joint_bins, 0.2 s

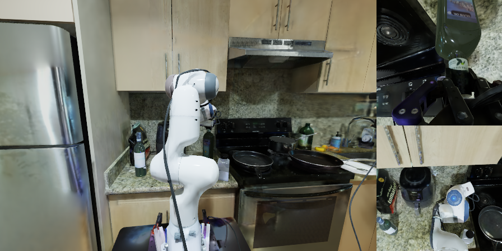R joints -22 7 1 -115 -20 162 25, 678 -265 288, 55 -33 -77, 51 86 0, 30. Camera -510 38 540, 98 -11 -18, -11 -99 0

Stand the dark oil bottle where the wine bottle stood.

128 131 128 130 128 129 128 0
